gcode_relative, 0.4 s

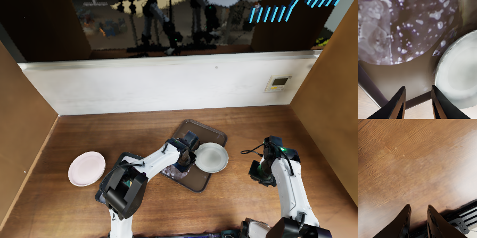R 194 -318 151, 5 -5 -100, -57 -82 1, 19. L 310 -39 84, 13 -25 -96, 66 -70 27, 29. Camera -69 26 889, 65 -3 -76, -6 -100 -1

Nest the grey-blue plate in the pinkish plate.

T1 G91 G1 X0.0 Y0.0 Z0.0 A0.0 B0.0 C0.0 S19.6
T2 G91 G1 X-3.1 Y-19.3 Z-4.6 A-1.0 B-0.6 C0.8 S29.6
